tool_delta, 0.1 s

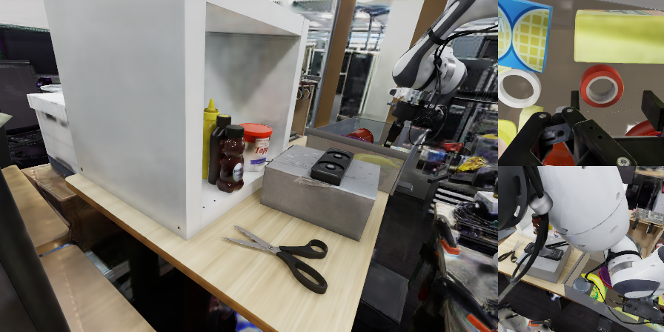R 546 250 860, -12 99 8, -54 0 -84, 64. Camera 313, 4 40 91, 100 -10 0

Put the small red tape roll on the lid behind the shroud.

R496496525499500500499
